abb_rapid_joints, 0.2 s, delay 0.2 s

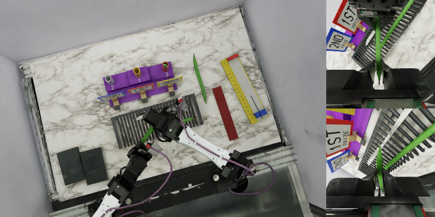R joints 43 108 95 -60 14 97, 318 -16 137, 35 2 -94, -78 -54 -30, 17. L joints -52 66 43 -15 -11 13, 241 74 147, 64 -48 -60, -74 -60 -30, 16. Camera 236 -21 1342, 11 -3 -99, -27 -96 0
T_ROB_R: MoveAbsJ [42.8,108.0,94.9,-60.3,13.6,97.1], vmax, fine, tool0;
T_ROB_R: g_MoveTo 16.8;
T_ROB_L: MoveAbsJ [-51.7,66.3,43.5,-15.0,-10.9,12.7], vmax, fine, tool0;
T_ROB_L: g_MoveTo 16.1;

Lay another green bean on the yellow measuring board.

T_ROB_R: MoveAbsJ [42.9,107.8,94.9,-60.2,13.8,97.4], vmax, fine, tool0;
T_ROB_R: g_MoveTo 0.0;
T_ROB_L: MoveAbsJ [-51.6,66.4,43.7,-15.9,-11.0,12.9], vmax, fine, tool0;
T_ROB_L: g_MoveTo 43.7;
